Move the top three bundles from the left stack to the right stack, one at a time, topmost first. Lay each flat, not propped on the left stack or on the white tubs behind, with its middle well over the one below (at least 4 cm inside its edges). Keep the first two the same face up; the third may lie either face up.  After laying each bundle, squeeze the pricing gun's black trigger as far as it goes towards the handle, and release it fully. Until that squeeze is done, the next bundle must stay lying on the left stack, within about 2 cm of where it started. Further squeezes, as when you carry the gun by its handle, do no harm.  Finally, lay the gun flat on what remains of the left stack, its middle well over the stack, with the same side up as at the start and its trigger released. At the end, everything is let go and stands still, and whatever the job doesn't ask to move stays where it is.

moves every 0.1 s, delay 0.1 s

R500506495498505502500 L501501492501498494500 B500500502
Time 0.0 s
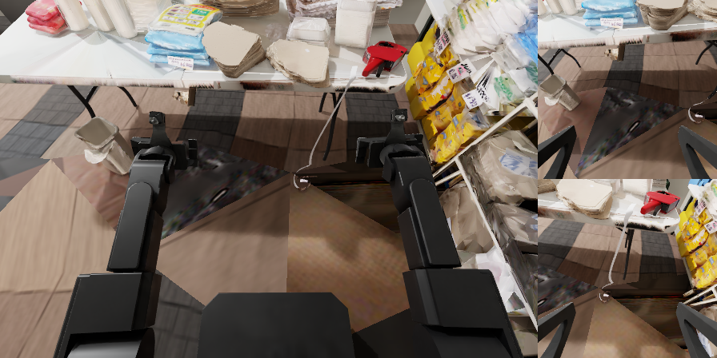C560 R575626353508549587599487498099e581607234 L438626351489549586599512505099e436607231

R497512490496509504500 L503498487503497489500
R494519484495514507500 L504501474505494482488
R490525479494517509500 L508501467506493476488
R489527478493517509500 L508500461507491473484
R491525479493517509500 L506498460507490473491
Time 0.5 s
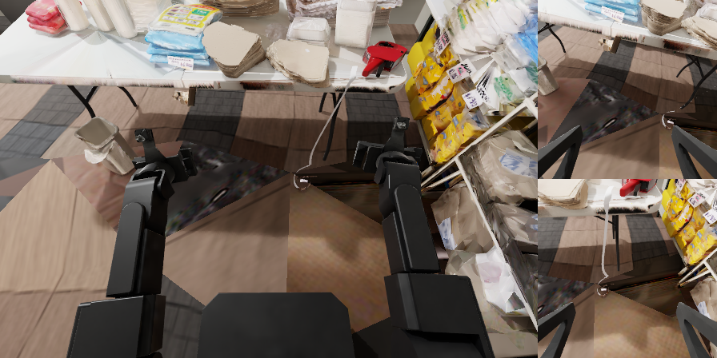C560 R577631347523555580597494477099e572609232 L440629341497547588597481514084e442609220

R493522483493513507500 L506497459507490472486
R493520486494510506500e489501499 L506497460508491472491
R495514491496505503500e502500499 L504498460507490473486e520493457
R491510496 L503500459506490473491e515491458
R496507497 L505499459506491474485
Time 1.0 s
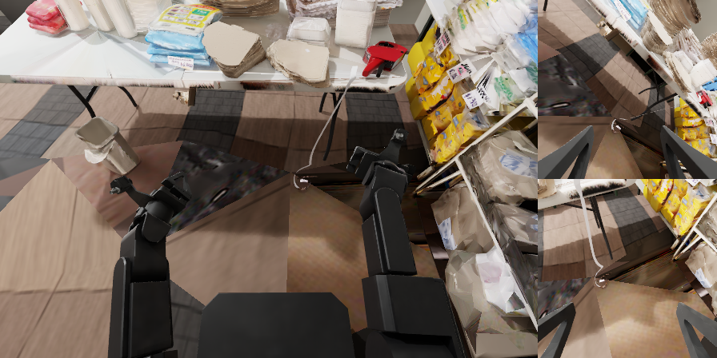C560 R576637342532563571591501458099e564610231 L444630321504536593570432523062e455607200

R500507497 L505500459506490473490
R500507497e512500500 L506500460507490472486e514485462
R499507496e514499500 L504501459506490473491e504483462
R500504498 L505504462504494478488
R499504498 L504501468505494480493
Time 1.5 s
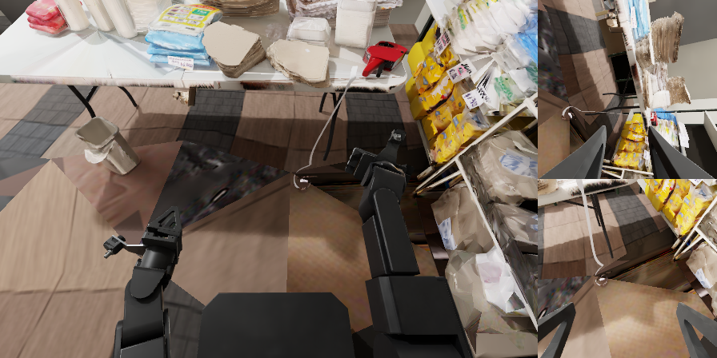C560 R576638341532563571591500459099e567610231 L447632300503524597522405523038e462601181

R498502499 L504501478504494484493e495489480
R498501500 L504503482502495488500e487490483
R498500500 L506505488499501496500
Re507500501 L499502496
Re507500501 L499498502
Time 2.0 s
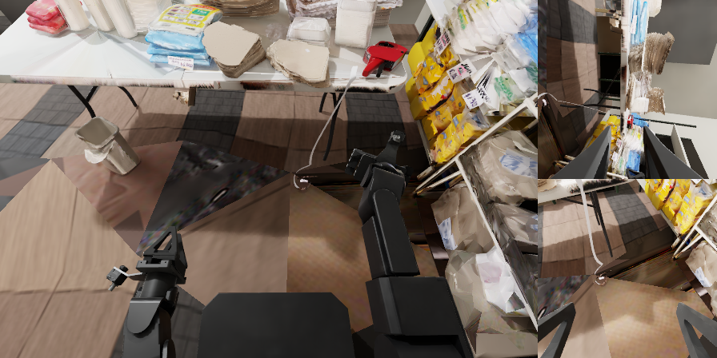C560 R575639341531564570591500459099e567610231 L449631291500518598498402518030e462596173

R502499501 L499497502
R503500500 L499497502
L499497502
L498498502
L498499502
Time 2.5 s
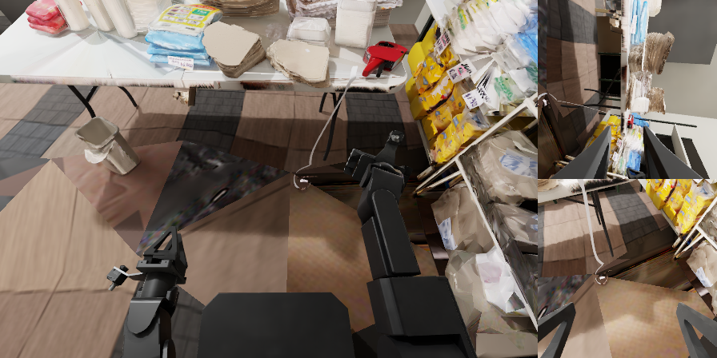C560 R575639341531564570591500459099e568610231 L449631291500518598498402518030e461596173

hold
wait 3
B505500499
B510501498
B515501497
B519502497
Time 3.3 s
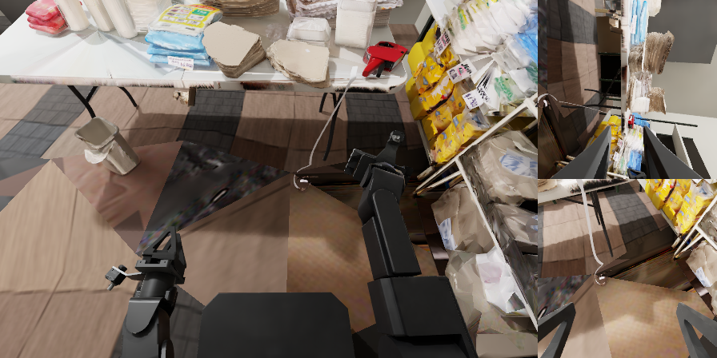C560 R575639341531564570591500459099e569610232 L449631292500518598499402518030e461596173

B520502497
B520502497
B520503497
B520503497
B520503497
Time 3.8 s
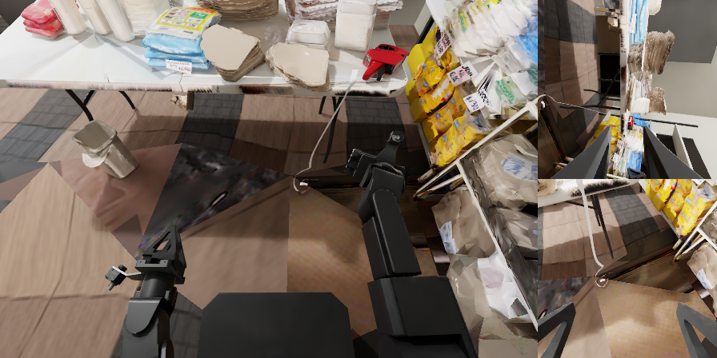C560 R575637341532564570591500458099e567608232 L448630293501518598499402518030e459594174

B520503497
B520503496
B520503496
B520503496
B520503497
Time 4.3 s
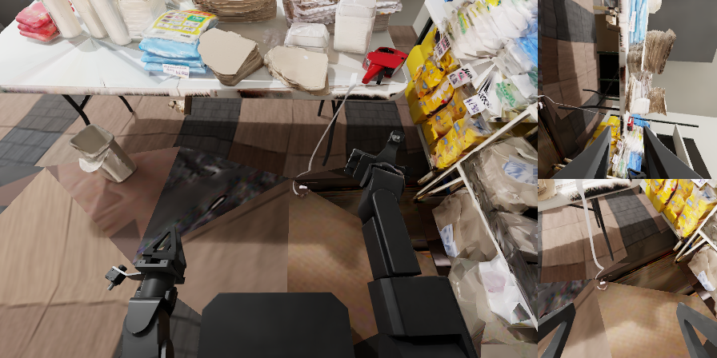C560 R576636341532564570591500459099e569608232 L449629292500518598499402518030e460593173

B520503497
B520503497
B520503496
B520503496
B520503496
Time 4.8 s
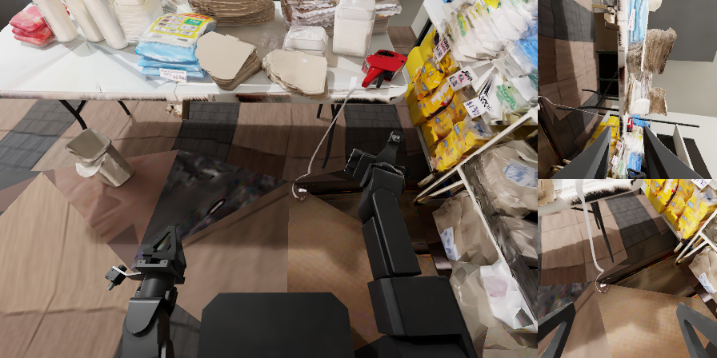C560 R575639341532564570591500458099e567610232 L448632293501518598499402518030e458596174

B520502497
B520502497
B520502497
B520503496
B520503496
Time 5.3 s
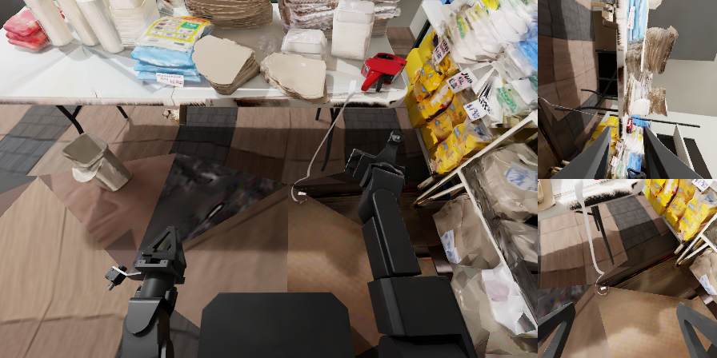C561 R574640344532564570591500459099e566611234 L447632295501518598499402518030e458597176

B520503496
B520503497
B520503497
B520503497
B520503496
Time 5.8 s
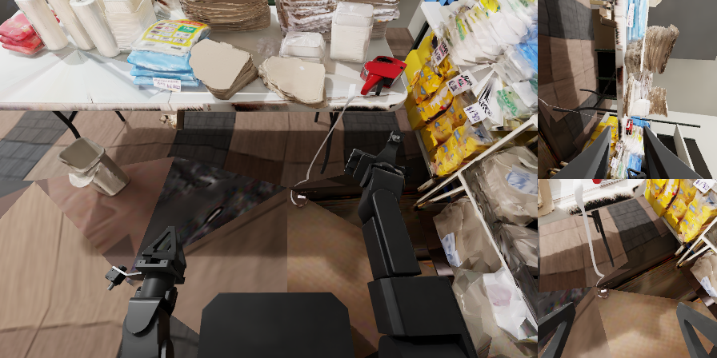C561 R574640342532564570591500459099e567611232 L447632293501518598499402518030e458597174

B520503496
B520503496
B520503497
B520503497
B520503497
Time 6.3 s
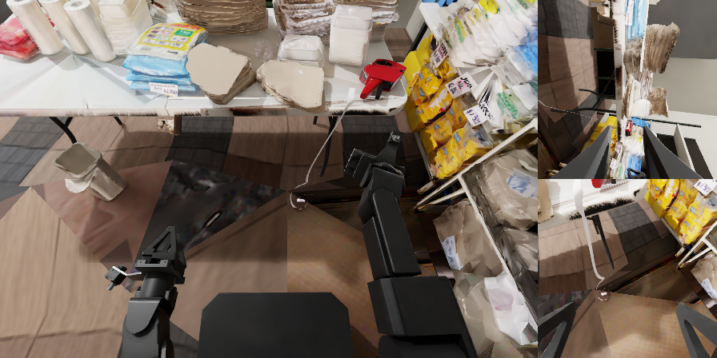C560 R577639342531564570591500459099e570610232 L450631292500518598499402518030e462596173

B520503497
B520503496
B520503496
B520503496
B520503496
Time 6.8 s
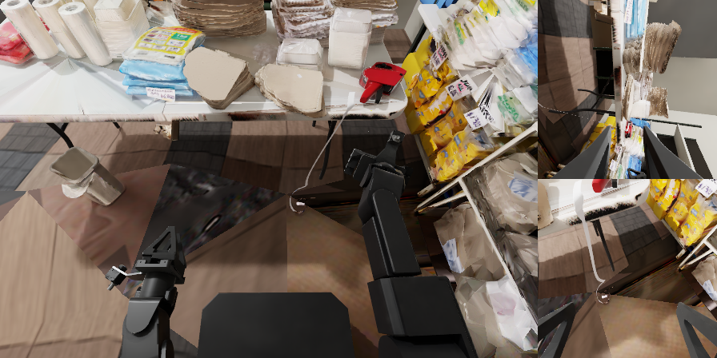C560 R572637341531564570591500459099e565609232 L445630292500518598499402518030e457595173

B520503497
B520503497
B520503497
B520503497
B521503496
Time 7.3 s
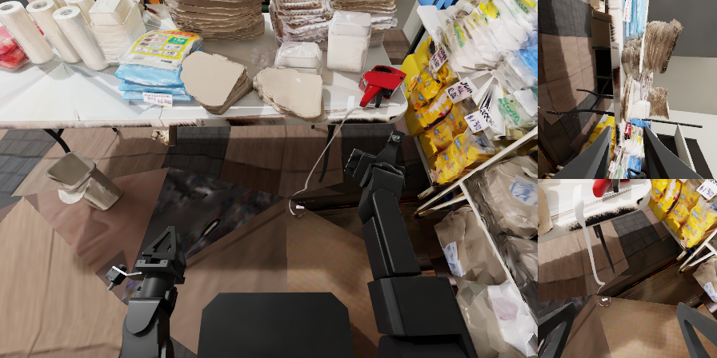C560 R571639341532564570591500459099e564610232 L444632292501518598499402518030e456596173

B520503496
B520502496
B520502496
B520503497
B520503497
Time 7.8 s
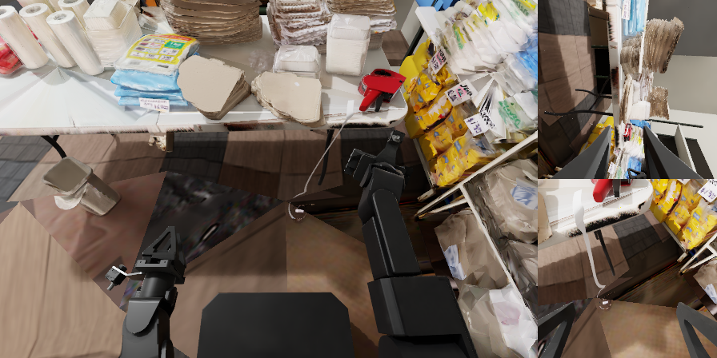C560 R573637346531564570591500460099e567608236 L447629295500518598499402518030e460594177

B520503497
B520503497
B520503496
B520503496
B520503496
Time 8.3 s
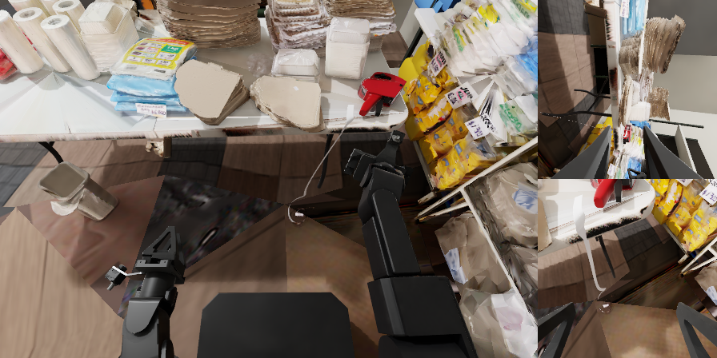C560 R572640340531564570591500459099e566611231 L446632291500518598499402518030e458597172

B520503496
B520502497
B520502497
B520502497
B520502496
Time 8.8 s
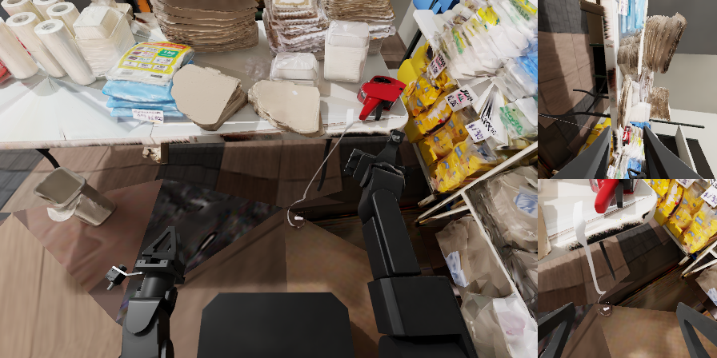C560 R575640342533564570590500457099e566611233 L448633295502518598499402518030e457597176

B520502496
B520502496
B520502496
B520502497
B520502497
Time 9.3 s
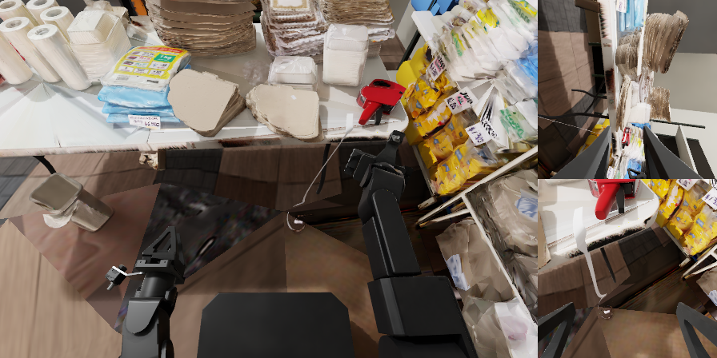C560 R571637343531564571592500460099e566608233 L445630292499518598499402518030e458594173

B520502497
B520502497
B520502496
B521502496
B521502496
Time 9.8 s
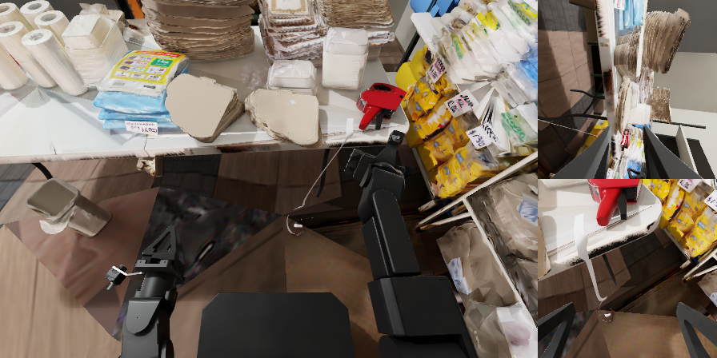C561 R574637337532564570591500458099e566608228 L447630289501518598499402518030e458594170

B520502497
B520502497
B520502497
B520502496
B520501496
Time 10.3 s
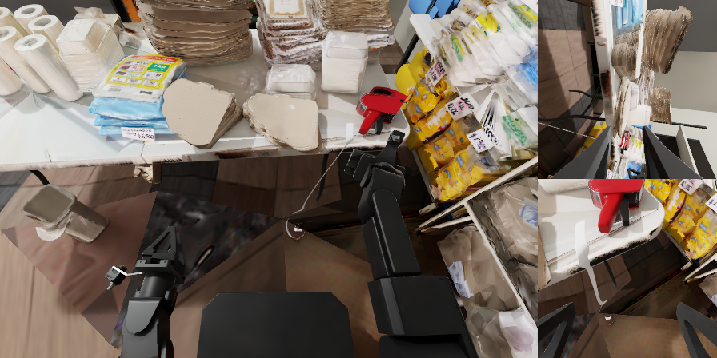C560 R577640346532564570591500459099e570611237 L451633297500518598499402518030e462597178

B520501496
B520501497
B520501497
B520501497
B521501496
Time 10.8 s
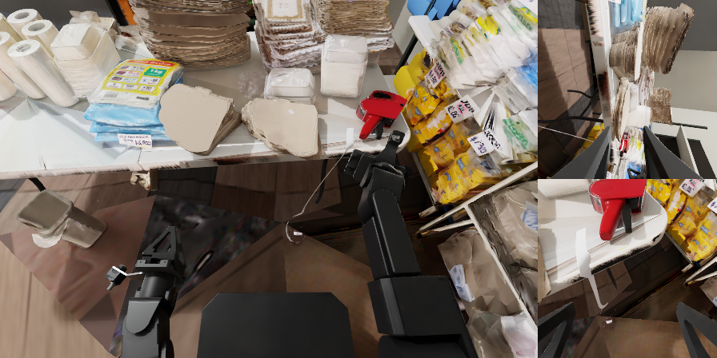C560 R573641343532564570591500458099e566612234 L446633295501518598499402518030e457598176

B521501496
B521501496
B520500496
B520500497
B520500497
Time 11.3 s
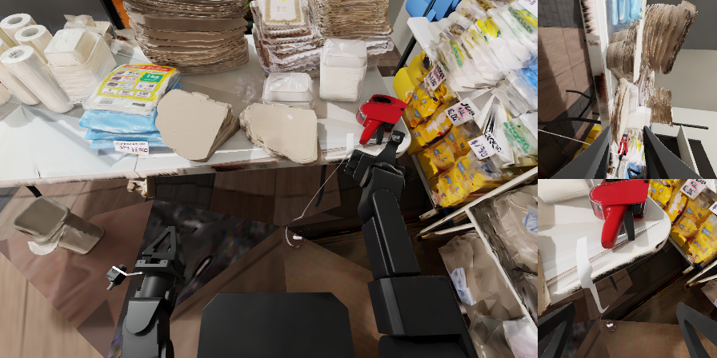C560 R574639343531564570592500460099e568610233 L448631293500518598499402518030e461596174

B520501497
B520501496
B520501496
B520501496
B520500496
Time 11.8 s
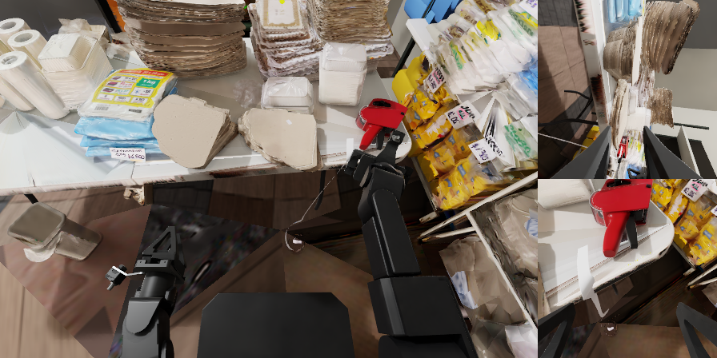C560 R574638343531564570591500460099e568609233 L448631293500518598499402518030e460595174

B520500497
B521500497
B521500497
B521501497
B520501496
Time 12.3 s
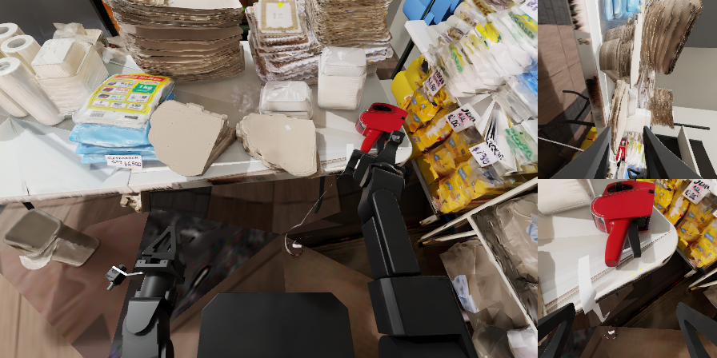C560 R573638340532564570591500458099e565609230 L446630292501518598499402518030e456595173

B520501496
B520501496
B520501497
B520500497
B520500497
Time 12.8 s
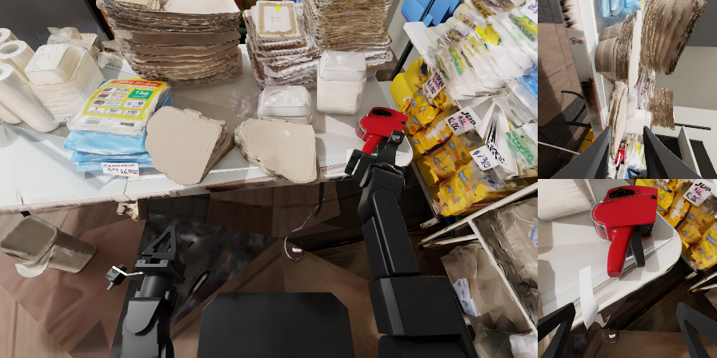C560 R571638343531564570592500460099e565609233 L444630293500518598499402518030e457595174

B520500496
B520500496
B521501497
B521501497
B521501497
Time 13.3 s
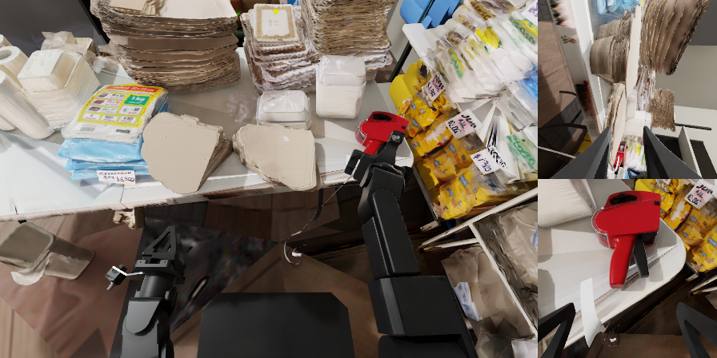C561 R572639340531564570591500459099e566610230 L446632290500518598499402518030e458596171

B521501496
B520501496
B515500497
B510500498
B506499499
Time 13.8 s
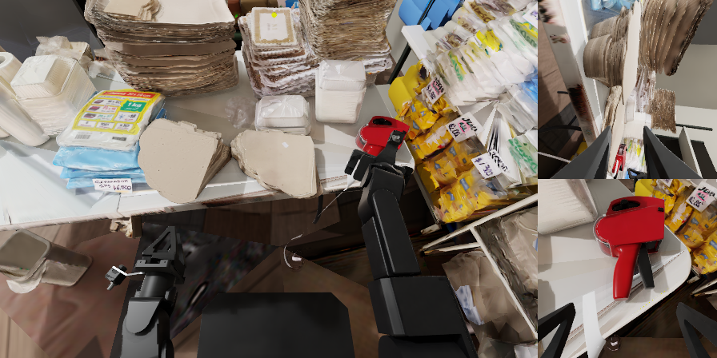C560 R572635342531564570591500459099e566607232 L446628293500518598499402518030e458592174

hold
hold
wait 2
R506507507500502500500 L504503506505501500500
R512513515500505500500 L508506513510502500500
R515521522499505500500 L511516522510502498500e482516528
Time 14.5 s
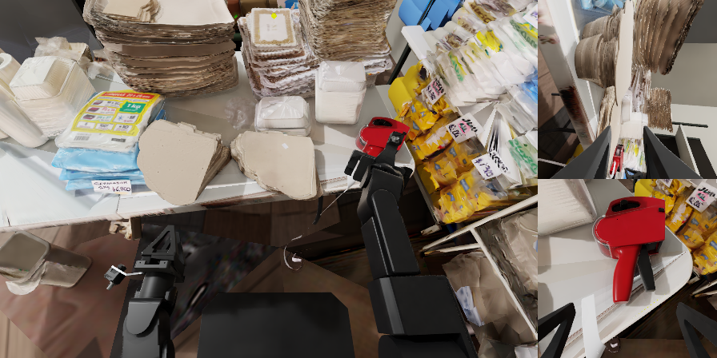C560 R573638342532564570591500458099e566606234 L446627293500512599500401512030e457593175

R516520528500505501500 L513519529510502498500e478519536
R513523523499503501500 L510517528505503500500
R511524518 L506516525
R511524516e510494522 L504508523
R514522517e512492524 L504505524e487508522
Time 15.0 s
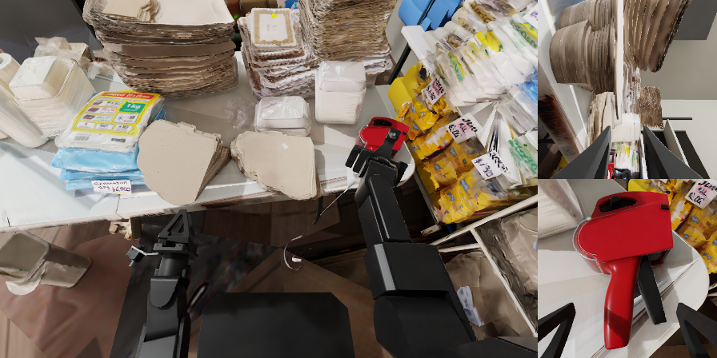C560 R578647353535564568588502453099e566604245 L449631305502500600500400500030e451600188

R515517516 L503503522e484507520
R509515513 L503502519
R503510506 L500504510
R503504502 L501503504
R503500501 L501503501
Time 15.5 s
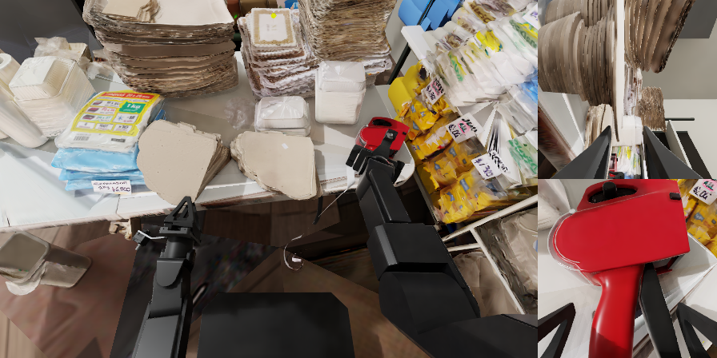C560 R582654358536565568588500453099e569602253 L450631313503500600500400500030e448602194

R503499502 L501503501
R503498502 L501502501
R503498502 L501502501
R503497502 L501502501
R502498502
R502498502
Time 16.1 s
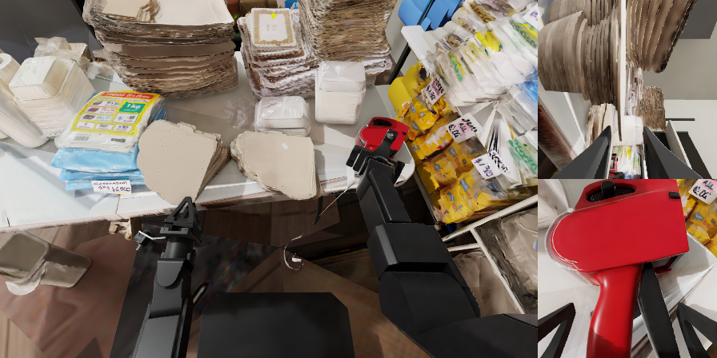C560 R582654359536565567588500453099e569602253 L450632313503500600500400500030e448602194

hold
hold
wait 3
L497501502
L494502505
L495502504
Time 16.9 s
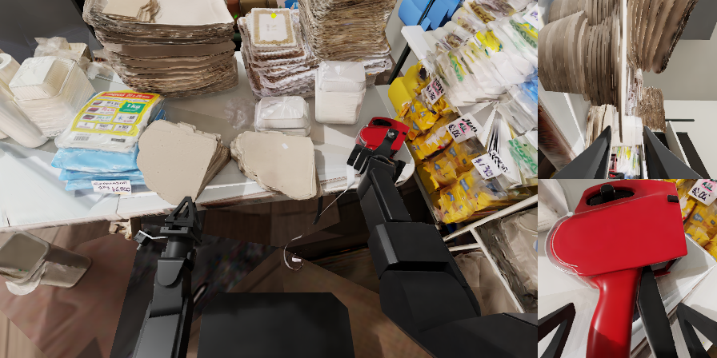C560 R583654359536564568588500453099e569602254 L450632314502500600499400500030e448602195

L496501501
L498501499
L498502498
L498502498500500500469
L498502498500500500469
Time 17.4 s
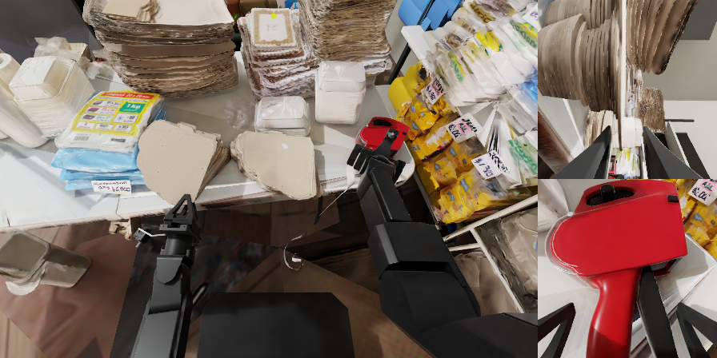C560 R583654359536564568588500453099e569602254 L449632315502500600499400500023e447603196

L498502499499500500483
hold
L499499499
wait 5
L499492496
L499483493
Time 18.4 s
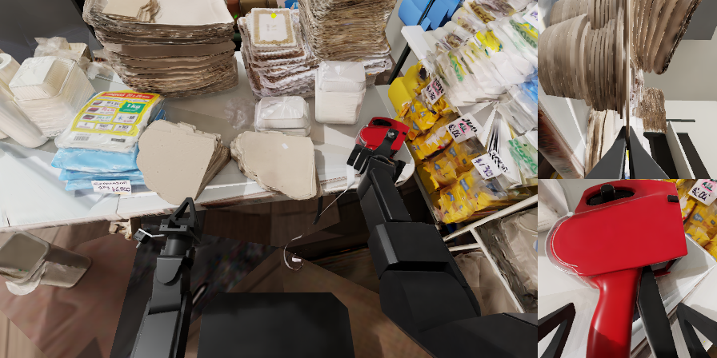C560 R583654359536564568588500453099e569602254 L449633315503501600499400501002e447603196

L509478491501501500498
L520479492502502501498
L543486498502505500498e507500497
L564492502501507498498e513503504
L578498503500508497498
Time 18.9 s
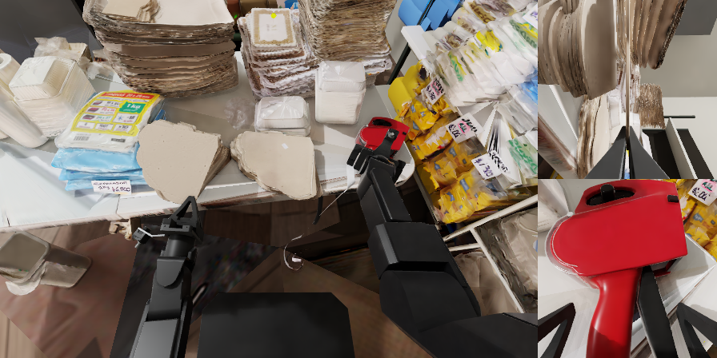C560 R583654359536564568588500453099e569602254 L456627313506501600502400501002e448602192

L577497504501506496498
L579499505501506496498e525506515
L578500506500506497498e519507520
L574502507500506499498
L569503507500502497498
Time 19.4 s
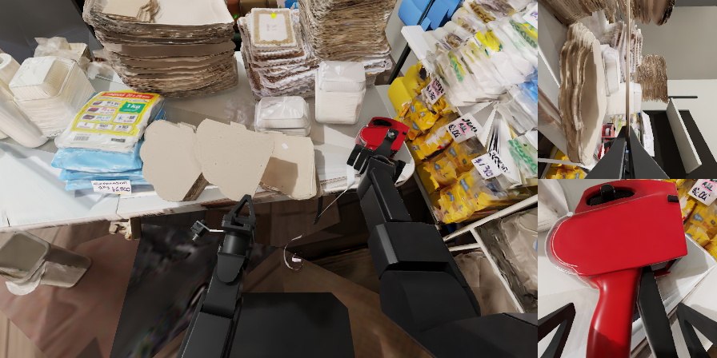C560 R583654359536564568588500453099e569602254 L489627314516501599502400500002e455604198

Re500501499 L547503505499501496498e512505521
L542513505499502497498e502507528
L541522506501503501498
L539536506
L539537502498502499498e509504538
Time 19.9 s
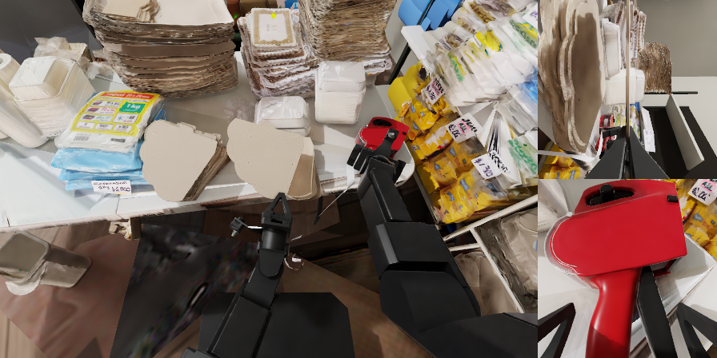C560 R583654359536564568588500453099e569602254 L508632317516499599501400499002e461606209

L534529500e505503536
L527525500498504500498
L514522499
L511521498e501500523
L511511500e501500519
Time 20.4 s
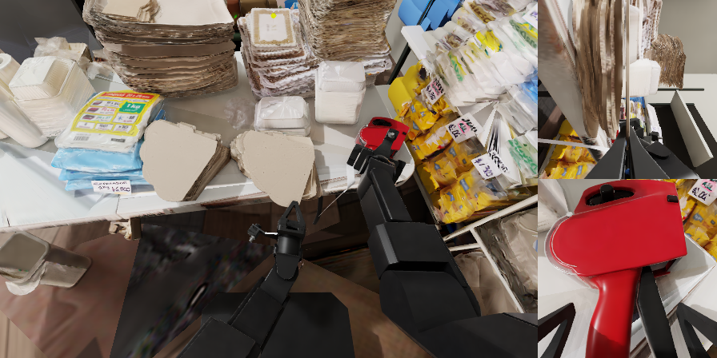C560 R583654359536564568588500453099e569602254 L516645317516501599499400501002e463607221

L514501501501503501498
L504502499
L503502500
L504501500
L504501500
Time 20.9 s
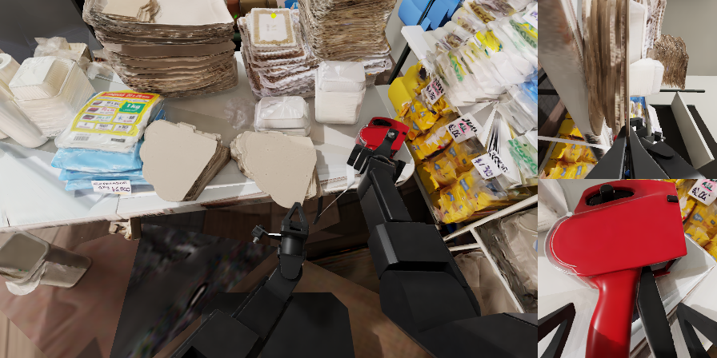C560 R583654359536564568588500453099e569602254 L519646317517501599499400501002e463607225

L504500500
L503500500
L503500500
L503500500
L502500500
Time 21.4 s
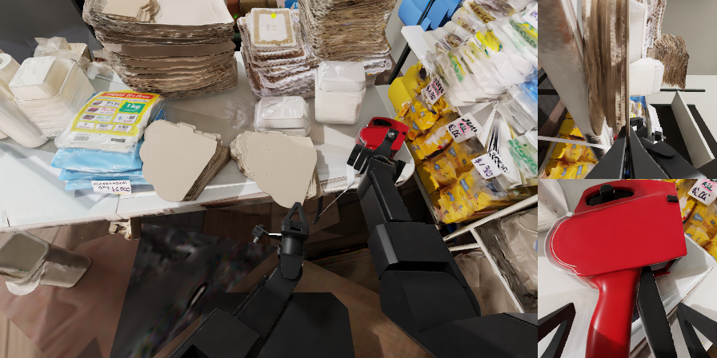C560 R583654359536564568588500453099e569602254 L519646317517501599499400501002e463607226

hold
hold
L501499500500500500520
L501500500500500500520
L500499500500500500516
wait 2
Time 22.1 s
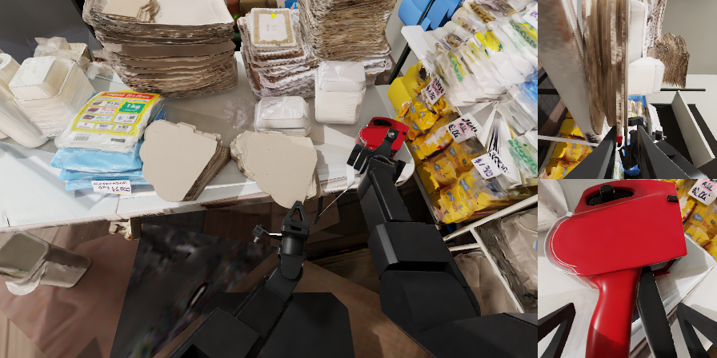C560 R583654359536564568588500453099e569602254 L519647317517501598500400501020e463607225

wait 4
L498500487
L496500474
L477496472500500499510
L455495477499501500510e457499468
L431489489500499502517e442496470
